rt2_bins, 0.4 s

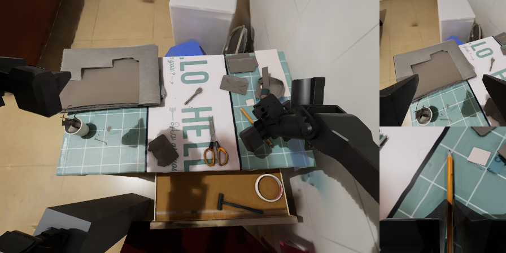R 465 -149 14, 28 32 -90, 76 -66 0, 5. L 353 306 272, 75 0 -66, -2 -100 -2, 86. Camera 242 5 519, 30 9 -95, 26 -96 0

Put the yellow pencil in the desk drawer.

0 125 127 157 126 126 140 255 128 128 128 128 128 128 0
